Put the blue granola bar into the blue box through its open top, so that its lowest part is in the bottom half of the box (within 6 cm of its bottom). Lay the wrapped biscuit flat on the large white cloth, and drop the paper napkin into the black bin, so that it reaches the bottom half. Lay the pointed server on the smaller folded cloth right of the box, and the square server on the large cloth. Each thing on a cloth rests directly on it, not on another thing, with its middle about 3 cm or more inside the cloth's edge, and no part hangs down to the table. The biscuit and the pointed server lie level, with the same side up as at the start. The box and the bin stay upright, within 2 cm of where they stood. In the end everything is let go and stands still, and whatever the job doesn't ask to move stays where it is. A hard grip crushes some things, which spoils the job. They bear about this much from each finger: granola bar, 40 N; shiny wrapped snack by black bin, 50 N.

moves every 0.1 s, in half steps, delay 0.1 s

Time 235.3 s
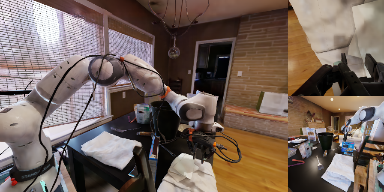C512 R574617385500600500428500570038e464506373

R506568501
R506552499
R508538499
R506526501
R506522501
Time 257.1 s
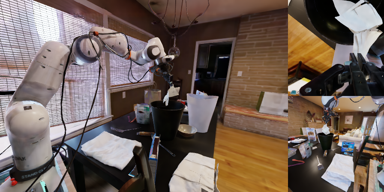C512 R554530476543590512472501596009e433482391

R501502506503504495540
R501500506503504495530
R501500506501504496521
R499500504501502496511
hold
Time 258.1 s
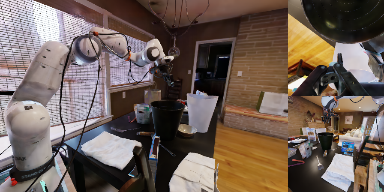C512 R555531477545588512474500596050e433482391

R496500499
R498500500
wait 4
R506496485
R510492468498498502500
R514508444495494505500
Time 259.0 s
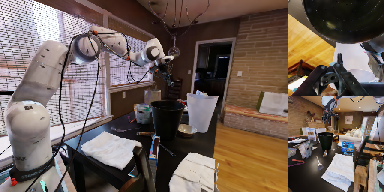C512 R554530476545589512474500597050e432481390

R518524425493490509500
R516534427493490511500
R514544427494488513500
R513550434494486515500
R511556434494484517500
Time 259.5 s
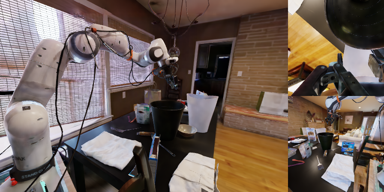C512 R559536462541591508470506595050e433480387

R506540453498486514500
R504542453498486514500
R503546451498484514500
R505554445496482517500
R502542459500486512500
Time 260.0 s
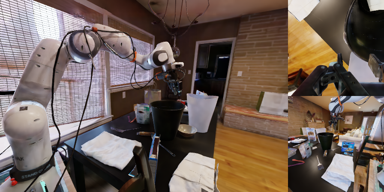C512 R561546450534594505463508593050e435480384

R502544457500486512500
R502548457500484512500
R503556449498482514500
R503542463500486512500
R505546461502486512500
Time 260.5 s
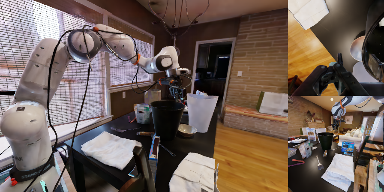C512 R562555439528596503456510589050e437480382

R507550461500484512500
R508562453500484512500
R510548466501488510500
R511552464501486510500
R511556462501484510500
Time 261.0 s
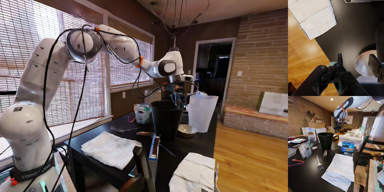C512 R562564428522598501450511586050e439480379

R512564456501482510500
R514550470503488508500
R514554468503488508500
R513556464501486508500
R514564456501484510500
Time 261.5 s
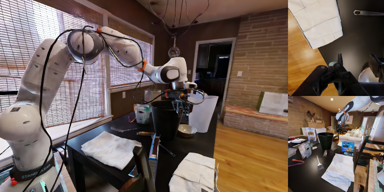C512 R562574419516599498443511581050e442482378

R514550470503486508500
R516554468505486507500
R515556464505486507500
R516566455505484507500
R516552468505488505500
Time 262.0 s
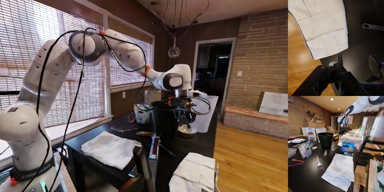C512 R562585408511599497436510576050e445484376

R515554466505488505500
R515558464505486507500
R514564458505484507500
R516552470507488505500
R516556468507488505500
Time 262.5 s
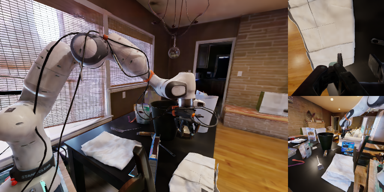C512 R562595398507600495430509571050e449486374

R515558464509488505500
R514566456509486505500
R516552468509488505500
R515556466509488505500
R517560465509488505500
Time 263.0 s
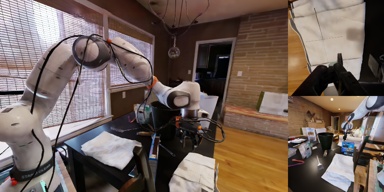C512 R562605388504600495425506566050e453489371

R517568459509486505500
R516554472508490503500
R518560469508490503500
R518564467508488503500
R517570463508488503500
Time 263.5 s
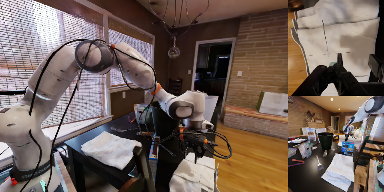C512 R562615380501600495421504561050e457493369

R518576467510490503500
R519578475510492503500
R519566491510494501500
R521552505508498499500
R524538513508498499500
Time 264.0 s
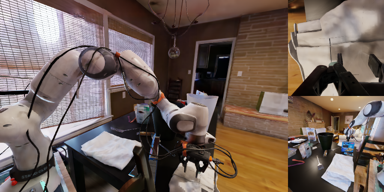C512 R561628373499600496418502557050e461498366

R525528517508500499500
R526524515508500499500
R528524512508500497500
R528524510508500497500
R528524510508500499500
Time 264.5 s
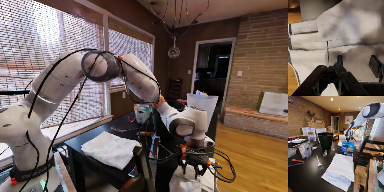C512 R561631373499600496418502557050e462500367

R519520505508500499500
R512518502508500499500
R501516494508502499500
R488514487508502499500
R473512478508502499500
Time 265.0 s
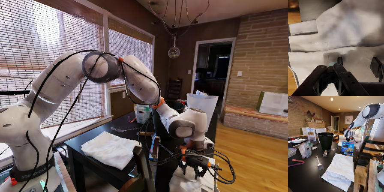C512 R561633373500600496418502557050e462500366

R462510473508502501500
R462510475508500503500
R461510477508500503500
R465508483508500503500
R468508486506502501500
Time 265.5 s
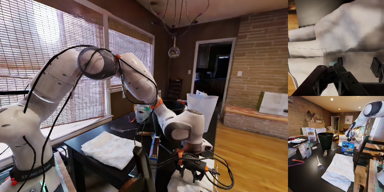C512 R556633368501600496418502557050e460497365

R470508490506502501500
R477508493506500501500
R479508493506500503500
R479508491506500503500
R479508491506502503500
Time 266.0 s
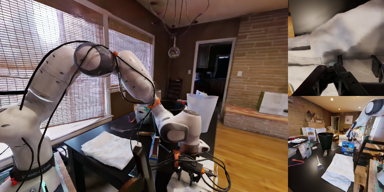C512 R552633367500600497418502557050e459494364

R483508492506502501500
R487506494506500501500
R492506497506500501500
R494506499506500501500
R498506498506500501500
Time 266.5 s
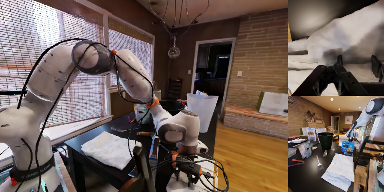C512 R550633365500600497418502557050e458493363

R498506500506500501500
R500506500506500501500
R500506500
R500504500
R500504502
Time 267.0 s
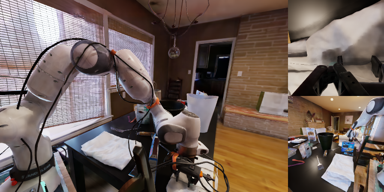C512 R549633365500600500418500557050e458493362

R500504502
R500504502
R500504502
R500510502
R500514502
R500516502
R500520502
R496520499498502502500
R490520497
R481518495495504507500
R473518492493504507500
R460518489489506512500
R452516486488506514500
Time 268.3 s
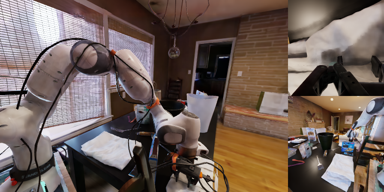C512 R549634365500600500418500558050e458493362

R454514486486506514500
R451514484486506514500
R451512484486506514500
R451512484486506514500
R453512484486506514500
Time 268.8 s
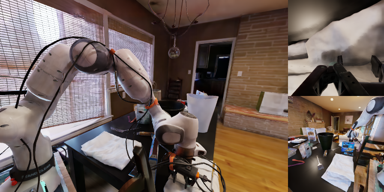C512 R545634364497600497419499559050e457492363

R453512484484506514500
R455510484484504514500
R458510486486504514500
R464510487487504512500
R470510488489504510500
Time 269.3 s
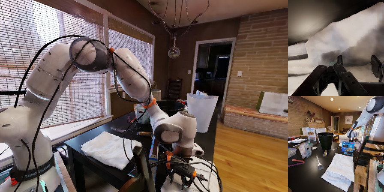C512 R541634363494600494420499560050e456491364

R474510489489504510500
R476510489489504510500
R476510489489504510500
R478510489489504508500
R478510489489504508500
R479510491489504508500
R470510488489504510500
R464510485489504510500
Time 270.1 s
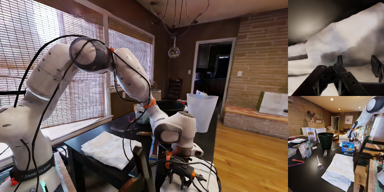C512 R541634363494600494420499560050e456491364

R455510484487506510500
R451510482487506510500
R455510484487506510500
R462508485489504508500
R479498491489504508500
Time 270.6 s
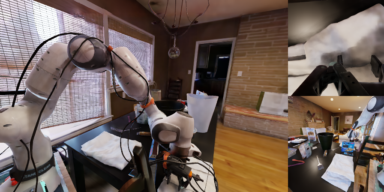C512 R537634362492599492421498561050e455490365

R492488497491504507500
R500474500491504505500
R504460501491504505500
R506462499491504505500
R508466499490504503500
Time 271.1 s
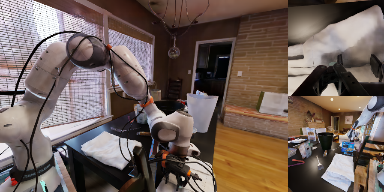C512 R535632362490599492421497562050e454489365

R512472496490502501500
R514478496490502501500
R514480496490502501500
R514480496490504501500
R514480498492504501500
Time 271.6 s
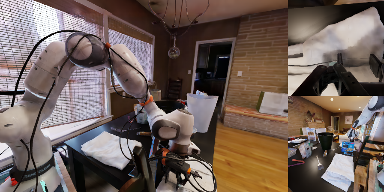C512 R536631362489599490422497562050e453488365

R510486501
R506492499
hold
R499502496
R500504498
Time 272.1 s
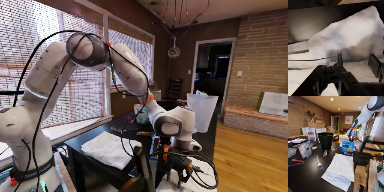C512 R537629362489599488422499563050e453488366

R498504500
R498504500
R498504500
R498504500
R498504500
R498504500
R498504500
R498504500
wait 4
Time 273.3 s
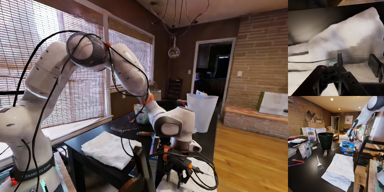C512 R537629362488599488422499563050e453488366

hold
R511482509502498500500
R522462515504496499500
R532450540510484499494
R537440562516472500494
R525452553514476500495
R525458563518472500500
R524462571524466499500
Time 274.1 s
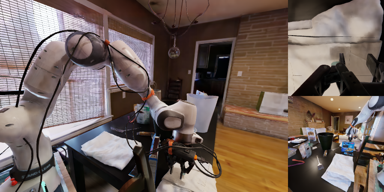C512 R542622370492599492415497553044e452487366

R518472558520472501500
R519472564522468499500
R522472574524464499500
R516478560520472499500
R520482570520470497500
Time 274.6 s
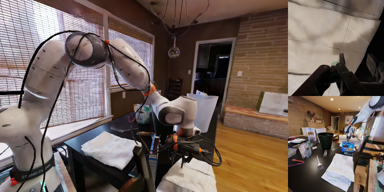C512 R546619382494600502406494534044e452487365

R523488578522466497500
R521492568520472499500
R526500575520470497500
R529506581522466497500
R528510573520470497500
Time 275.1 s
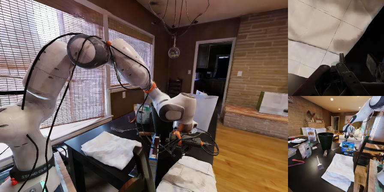C512 R548617395495599510401494515044e453488365

R529516579522470497500
R532520584524468497500
R531520580522470497500
R532522586522468495500
R531524593524466495500
